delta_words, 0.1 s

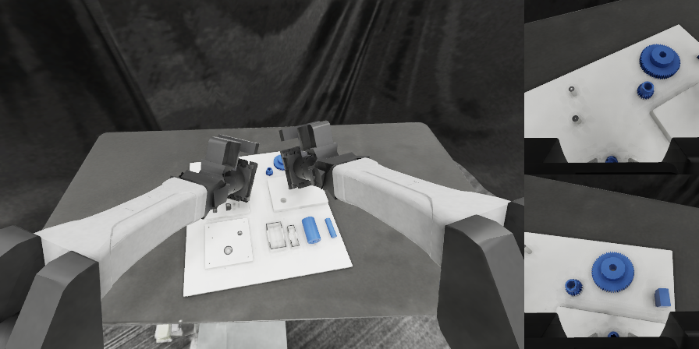R 84 509 369, -22 71 67, 95 0 31, 33. L -65 520 343, 25 70 67, 94 -1 -34, 34. Camera 544, -2 79 61, 100 2 0

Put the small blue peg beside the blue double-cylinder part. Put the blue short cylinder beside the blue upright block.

R close 3 L close 2
